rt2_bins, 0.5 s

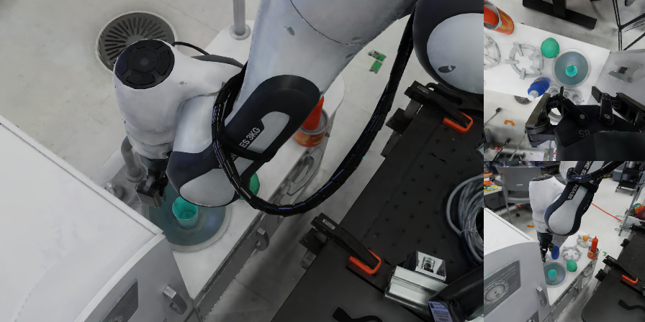R 608 191 146, 2 2 -100, -31 95 2, 70. Camera 277 413 1077, 25 -31 -92, -78 -62 0

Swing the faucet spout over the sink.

0 149 122 155 128 128 198 121
